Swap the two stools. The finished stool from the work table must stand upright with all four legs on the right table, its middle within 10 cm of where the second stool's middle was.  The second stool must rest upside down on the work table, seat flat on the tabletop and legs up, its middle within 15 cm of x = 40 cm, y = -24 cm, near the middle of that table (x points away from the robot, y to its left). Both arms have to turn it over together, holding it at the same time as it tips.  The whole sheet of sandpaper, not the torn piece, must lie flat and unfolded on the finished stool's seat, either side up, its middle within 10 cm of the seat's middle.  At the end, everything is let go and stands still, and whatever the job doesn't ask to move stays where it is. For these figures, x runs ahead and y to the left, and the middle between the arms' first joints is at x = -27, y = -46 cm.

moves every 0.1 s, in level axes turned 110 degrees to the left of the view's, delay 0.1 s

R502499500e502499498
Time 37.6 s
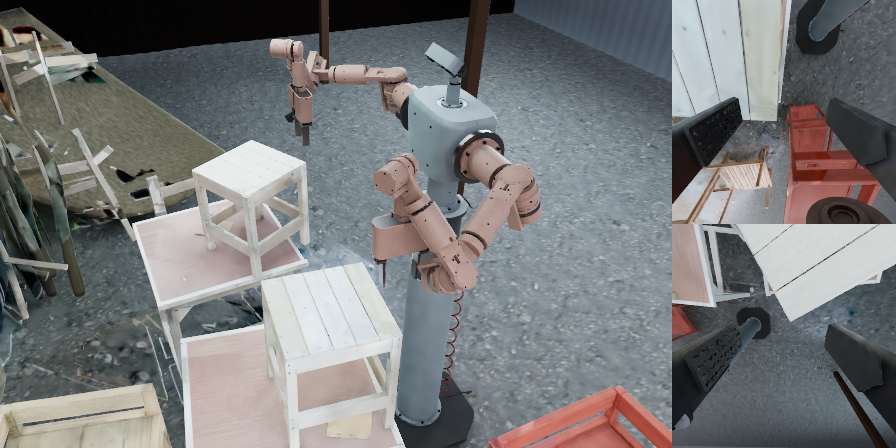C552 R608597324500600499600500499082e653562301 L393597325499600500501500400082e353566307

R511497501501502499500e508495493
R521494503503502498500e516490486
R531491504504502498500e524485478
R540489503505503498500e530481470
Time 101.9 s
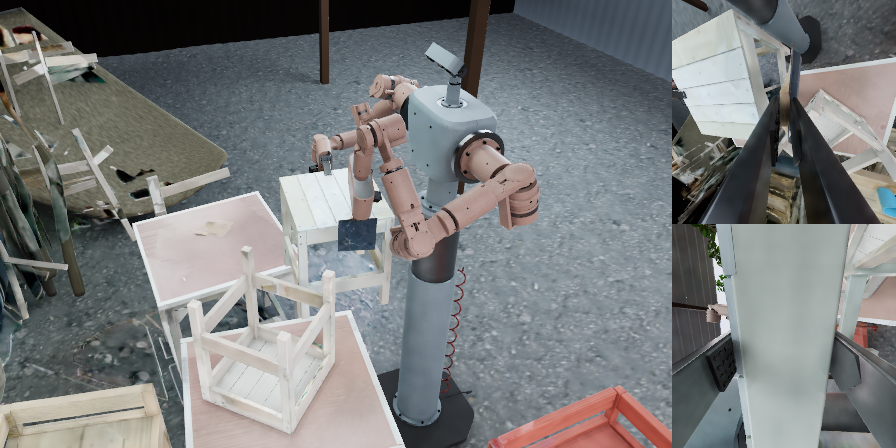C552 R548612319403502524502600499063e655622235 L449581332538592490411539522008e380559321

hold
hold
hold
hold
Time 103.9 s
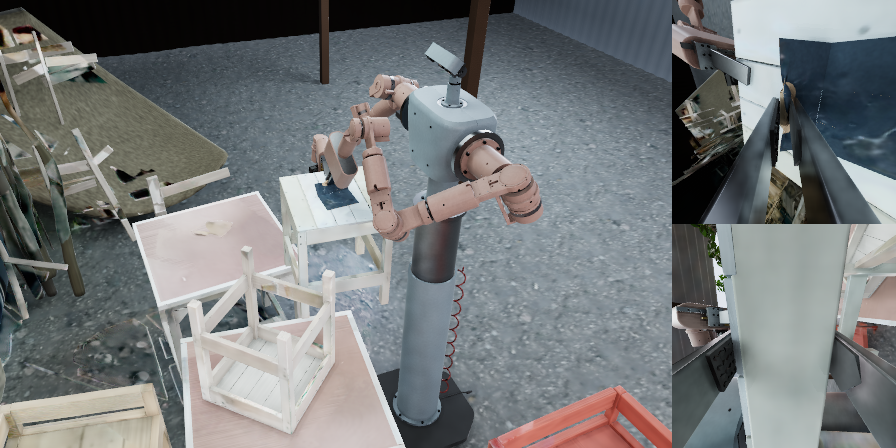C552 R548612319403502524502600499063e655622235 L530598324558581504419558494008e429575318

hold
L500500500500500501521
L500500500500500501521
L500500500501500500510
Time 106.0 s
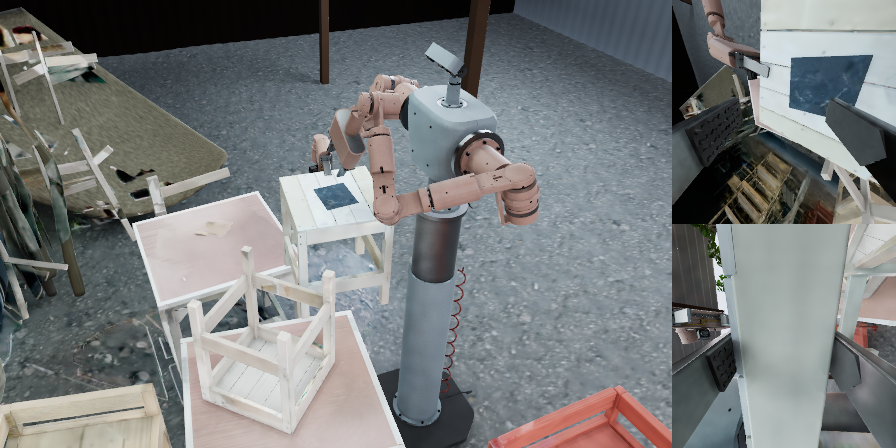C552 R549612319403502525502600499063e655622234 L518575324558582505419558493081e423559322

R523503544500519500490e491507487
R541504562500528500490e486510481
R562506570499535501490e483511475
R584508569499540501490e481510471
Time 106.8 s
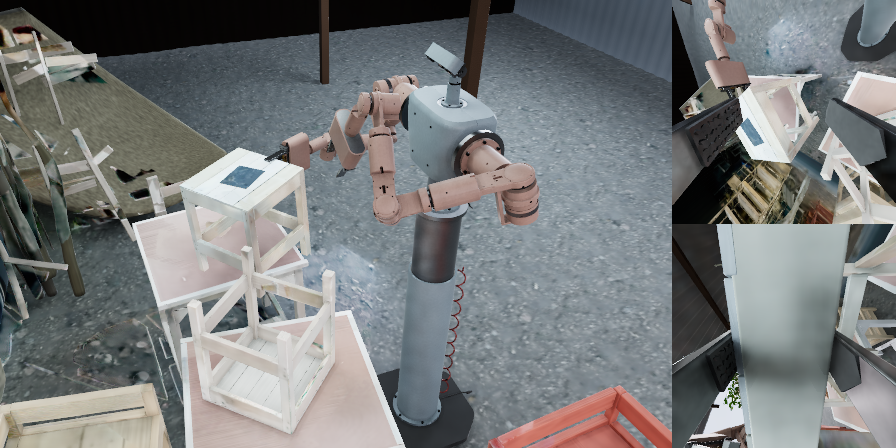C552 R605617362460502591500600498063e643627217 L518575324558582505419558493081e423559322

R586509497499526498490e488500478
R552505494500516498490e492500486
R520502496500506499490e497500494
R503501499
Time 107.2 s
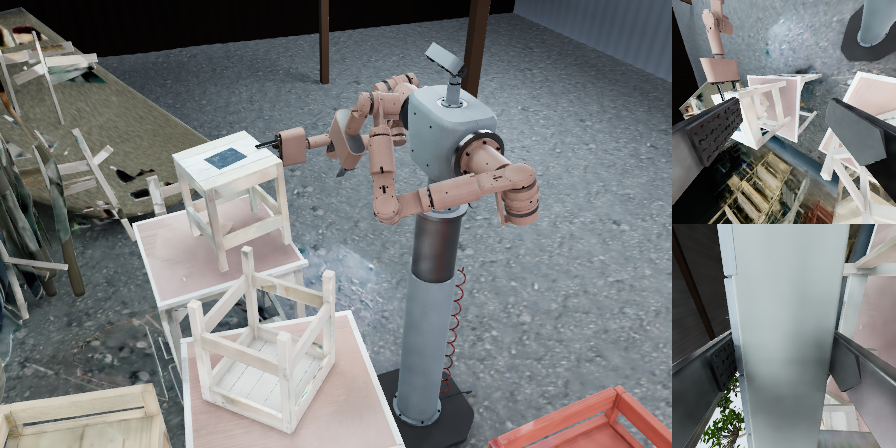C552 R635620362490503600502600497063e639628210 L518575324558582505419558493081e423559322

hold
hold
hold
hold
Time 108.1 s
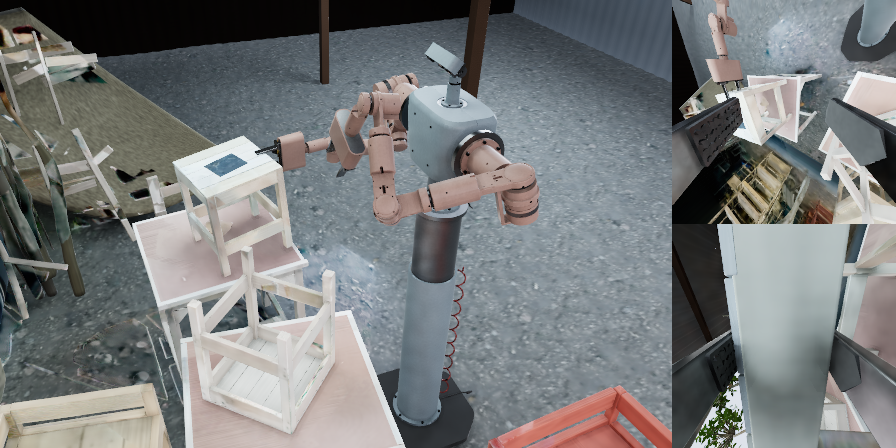C552 R637628362488504599503600497063e632632212 L518575324558582505419558493081e423559322

R498517500501497503490e481509507
R497509499e491504502
R498505499
R498505499
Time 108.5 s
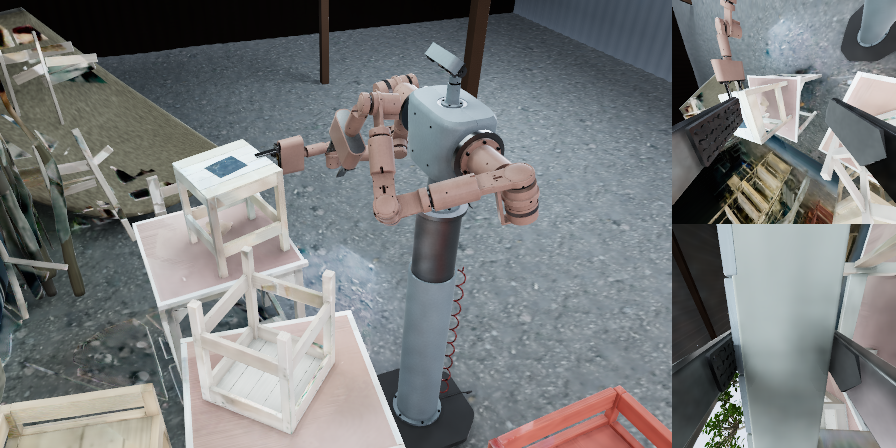C552 R638630362486501599502600499063e626635214 L518575324558582505419558493081e423559322

R498504499
R498504500
R498504500
R498503499
R498503499
R499503500
R499502500
R499502500500500500521
R499502499500500500521
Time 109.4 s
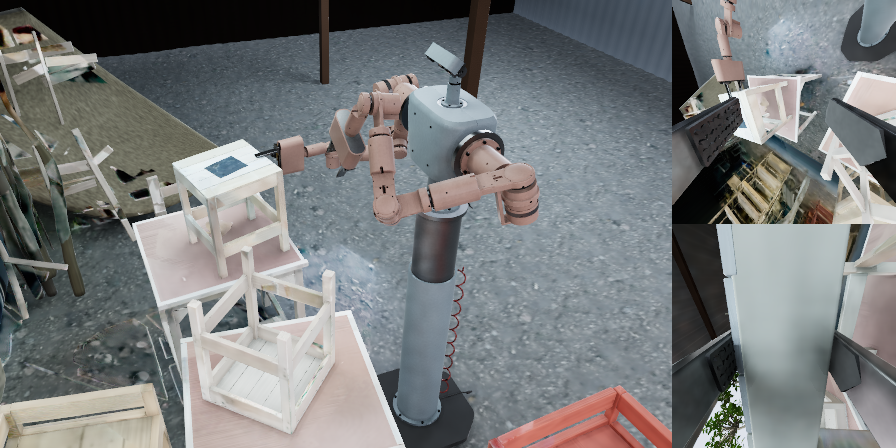C552 R638630362486501599501600499066e626635214 L518575324558582505419558493081e423559322

R499502499500500499513
hold
hold
hold
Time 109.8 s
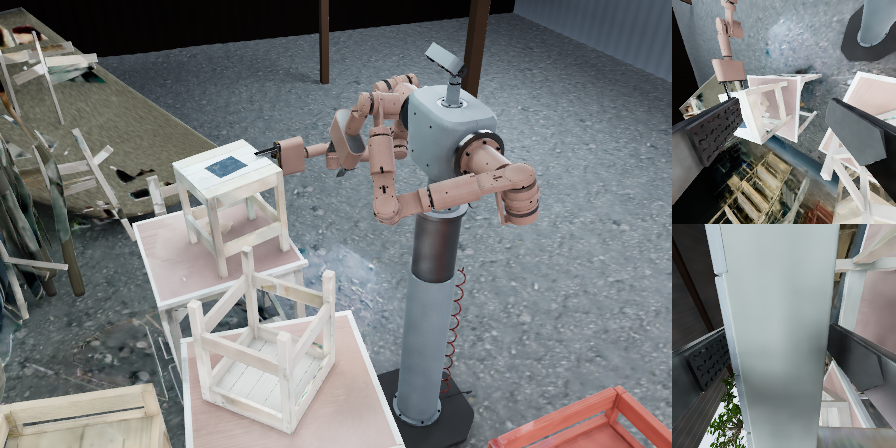C552 R637631362486501599499600499082e625635214 L518575324558582505419558493081e423559322

hold
hold
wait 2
R495501488e494499488
R485502460e481494461
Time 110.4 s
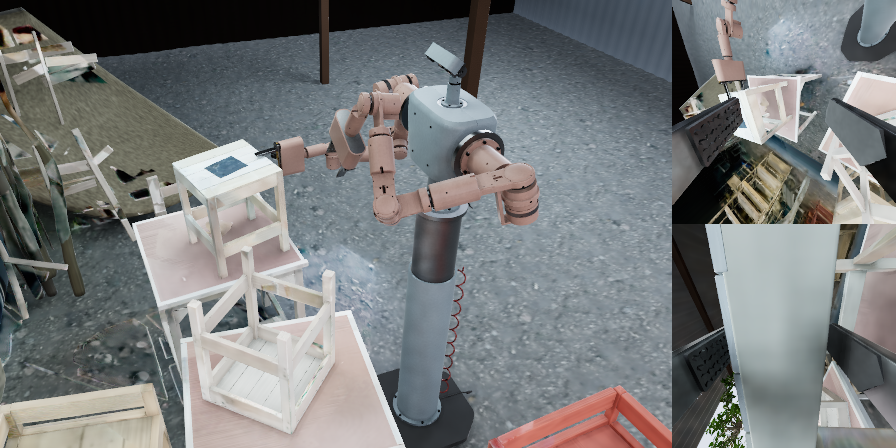C552 R636631361486501599500600499082e623634210 L518575324558582505419558493081e423559322

R480501438e470487441
R485501446e474485449
R495502474e487492476
R499501493
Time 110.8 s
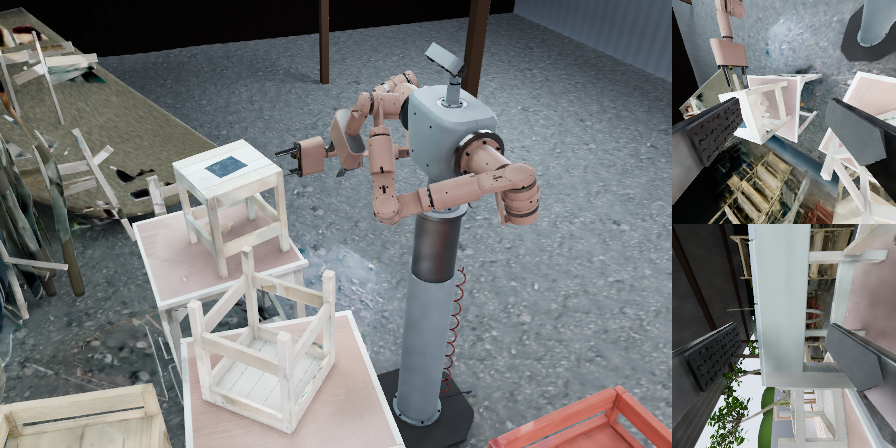C552 R630631342485502599500600498082e616631196 L518575324558582505419558493081e423559322

hold
hold
hold
hold
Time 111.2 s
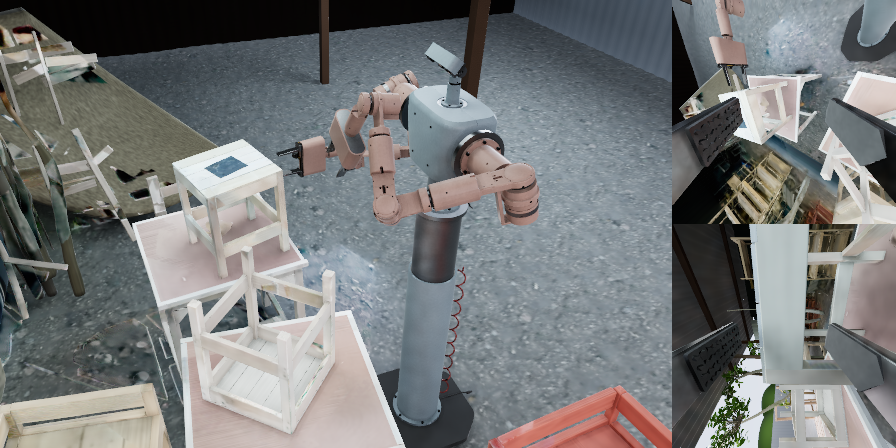C552 R630631342485501599500600499082e616631195 L518575324558582505419558493081e423559322

hold
hold
hold
hold
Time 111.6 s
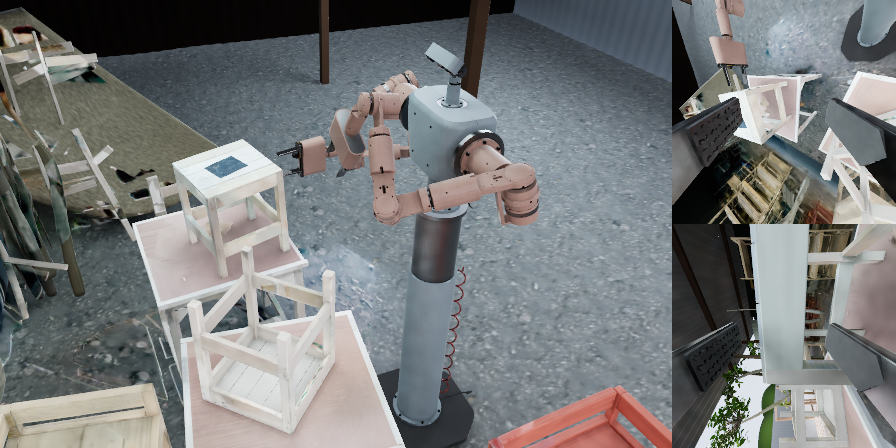C552 R630631342485501599500600499082e616631195 L518575324558582505419558493081e423559322

hold
hold
hold
hold
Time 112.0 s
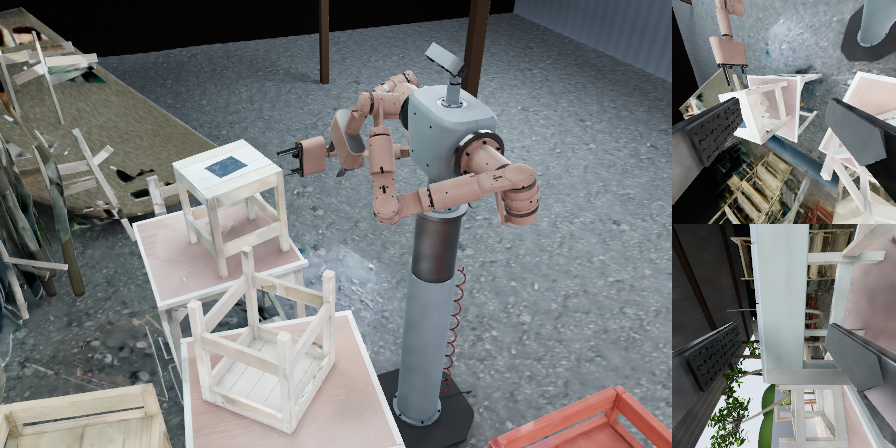C552 R630631342486501599500600499082e616631195 L518575324558582505419558493081e423559322

hold
hold
hold
hold
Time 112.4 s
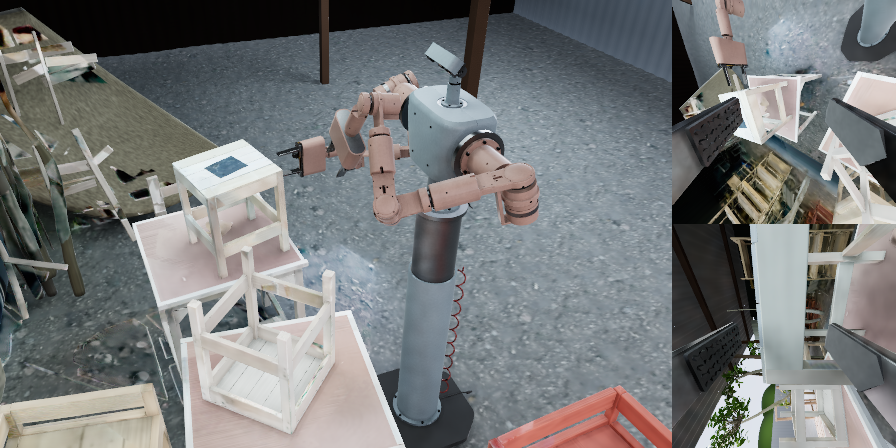C552 R630631342486501599500600499082e616631195 L518575324558582505419558493081e423559322

done
